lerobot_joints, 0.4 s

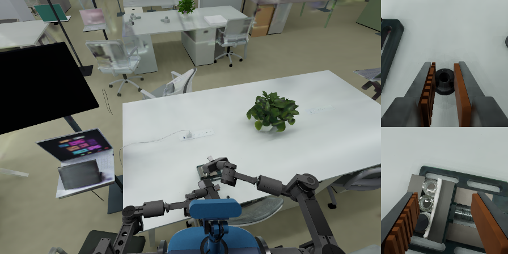R joints 21 86 -72 -116 -63 -131, 531 -53 124, 50 27 -82, 44 -90 -3, 34. L joints -1 95 -78 -43 48 -24, 400 -104 41, 39 -60 -70, -90 -40 -15, 12. Camera -41 78 1137, 67 -2 -75, -3 -100 0
{"right_j1.pos": 21.2, "right_j2.pos": 86.5, "right_j3.pos": -71.7, "right_j4.pos": -115.7, "right_j5.pos": -63.2, "right_j6.pos": -131.4, "right_grip.pos": 51, "left_j1.pos": -0.7, "left_j2.pos": 94.6, "left_j3.pos": -77.9, "left_j4.pos": -42.9, "left_j5.pos": 47.5, "left_j6.pos": -23.7, "left_grip.pos": 18}

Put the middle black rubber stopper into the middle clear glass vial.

{"right_j1.pos": 21.2, "right_j2.pos": 86.5, "right_j3.pos": -71.7, "right_j4.pos": -115.7, "right_j5.pos": -63.2, "right_j6.pos": -131.4, "right_grip.pos": 50, "left_j1.pos": 0.3, "left_j2.pos": 92.4, "left_j3.pos": -83.4, "left_j4.pos": -34.6, "left_j5.pos": 48.7, "left_j6.pos": -13.1, "left_grip.pos": 12}
